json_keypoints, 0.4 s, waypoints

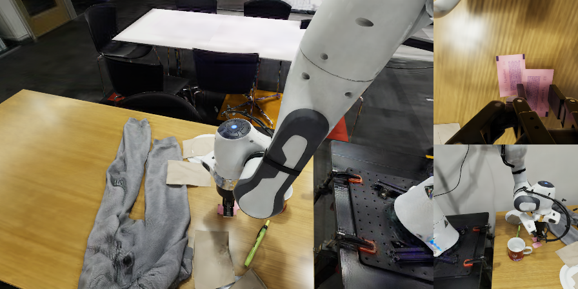R 507 42 31, -1 -1 -100, -20 98 -1, 33. Camera 453 402 696, 17 -67 -72, -97 -25 1
{"arm": {"points": [507.7, 43.0, 151.0, 512.3, 16.3, 31.2, 501.7, 67.8, 30.9]}}

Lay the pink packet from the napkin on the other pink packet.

{"arm": {"points": [497.6, 18.7, 155.1, 500.4, 8.7, 35.1, 494.9, 27.9, 35.1]}}
